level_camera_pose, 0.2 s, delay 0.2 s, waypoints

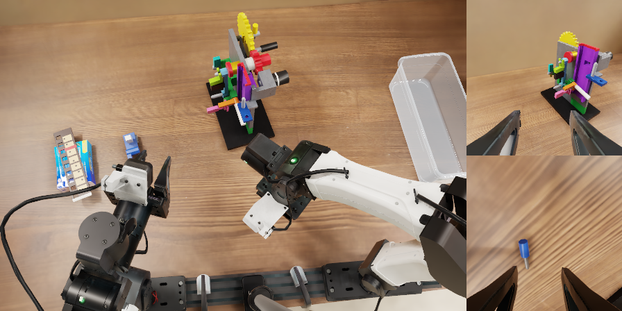R 94 821 220, -6 100 4, -76 -7 64, 40. L -144 645 248, 26 14 96, 97 0 -26, 44. Camera 891, -1 93 37, 100 1 0
R523705305494600504424493564040 L464661312526514596597500474044

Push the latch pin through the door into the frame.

R527709302500600500420500560039
